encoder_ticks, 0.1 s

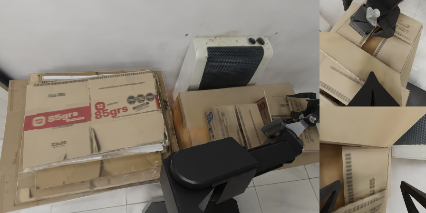R joints -35 43 46 -73 11 41 14, 525 -306 113, 56 22 -80, 82 -6 56, 98. L joints 56 -4 -95 80 61 19 -34, 425 -179 169, 34 -62 -71, -88 -47 -1, 0. Camera 315 322 733, 38 -15 -92, -12 -99 11
1648,2542,2566,1220,2174,2516,2209,98,2690,2004,972,2963,2739,2260,1665,0

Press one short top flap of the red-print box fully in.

1648,2542,2566,1220,2174,2516,2209,100,2684,2000,969,2969,2739,2255,1669,0
